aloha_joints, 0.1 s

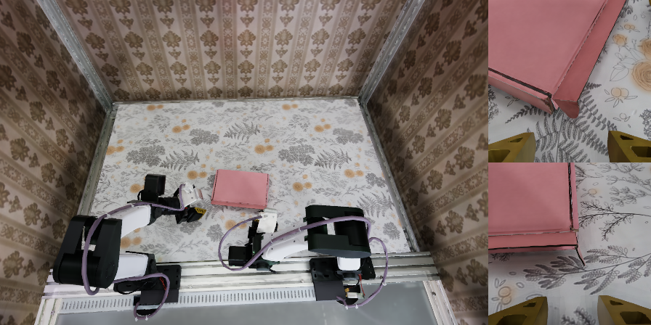R joints 85 107 45 -33 57 97, 165 -71 26, 83 -13 -54, -17 -98 -2, 28. L joints -9 77 20 -1 48 50, 222 146 50, 23 -79 -57, -96 -29 1, 39. Camera -146 25 935, 52 -3 -86, -5 -100 1
[-0.150, 1.346, 0.349, -0.015, 0.834, 0.870, 0.42, 1.475, 1.866, 0.779, -0.577, 0.997, 1.697, 0.30]

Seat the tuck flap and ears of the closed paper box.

[-0.150, 1.346, 0.349, -0.015, 0.834, 0.870, 0.43, 1.484, 1.847, 0.801, -0.647, 1.039, 1.707, 0.30]
